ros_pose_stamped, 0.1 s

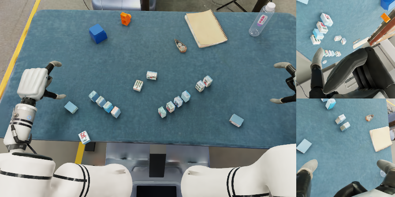R 324 -396 220, 45 44 -77, 87 -3 49, 100, tips 3 71 143, -1 162 136, -16 84 83, -30 82 71, -46 85 63. L 342 348 197, 43 -64 -63, 88 13 46, 98, tips 26 66 143, 31 153 143, 35 81 84, 45 81 68, 59 83 57. Camera -4 7 856, 39 3 -92, 2 -100 -3
right_pose: {position: {x: 0.3238, y: -0.3956, z: 0.2199}, orientation: {x: 0.635, y: 0.695, z: 0.336, w: 0.019}}
right_gripper: {position: 0.1000}
right_thumb: {thumb_x: 0.0029, thumb_y: 0.0709, thumb_z: 0.1429}
right_index: {index_x: -0.0013, index_y: 0.1616, index_z: 0.1364}
right_middle: {middle_x: -0.0164, middle_y: 0.0837, middle_z: 0.0833}
right_ring: {ring_x: -0.0297, ring_y: 0.0822, ring_z: 0.0715}
right_little: {little_x: -0.0460, little_y: 0.0853, little_z: 0.0632}
left_pose: {position: {x: 0.3425, y: 0.3476, z: 0.1968}, orientation: {x: 0.654, y: 0.623, z: -0.072, w: 0.424}}
left_gripper: {position: 0.0980}
left_thumb: {thumb_x: 0.0257, thumb_y: 0.0661, thumb_z: 0.1434}
left_index: {index_x: 0.0309, index_y: 0.1529, index_z: 0.1432}
left_middle: {middle_x: 0.0355, middle_y: 0.0809, middle_z: 0.0842}
left_ring: {ring_x: 0.0450, ring_y: 0.0807, ring_z: 0.0676}
left_little: {little_x: 0.0591, little_y: 0.0826, little_z: 0.0567}

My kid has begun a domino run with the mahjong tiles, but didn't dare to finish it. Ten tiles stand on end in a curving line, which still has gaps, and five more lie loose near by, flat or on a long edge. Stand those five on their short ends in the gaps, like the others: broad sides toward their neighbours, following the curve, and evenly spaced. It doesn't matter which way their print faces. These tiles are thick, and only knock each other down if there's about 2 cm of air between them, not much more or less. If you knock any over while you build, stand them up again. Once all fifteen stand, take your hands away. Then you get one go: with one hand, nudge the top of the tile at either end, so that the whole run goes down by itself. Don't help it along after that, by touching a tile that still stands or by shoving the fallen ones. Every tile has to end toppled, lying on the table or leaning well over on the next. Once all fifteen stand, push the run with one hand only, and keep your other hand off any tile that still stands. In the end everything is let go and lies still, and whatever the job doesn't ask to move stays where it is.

left_pose: {position: {x: 0.3373, y: 0.3454, z: 0.1928}, orientation: {x: 0.663, y: 0.615, z: -0.085, w: 0.418}}
left_gripper: {position: 0.0578}
left_thumb: {thumb_x: 0.0241, thumb_y: 0.0756, thumb_z: 0.1384}
left_index: {index_x: 0.0344, index_y: 0.1410, index_z: 0.1442}
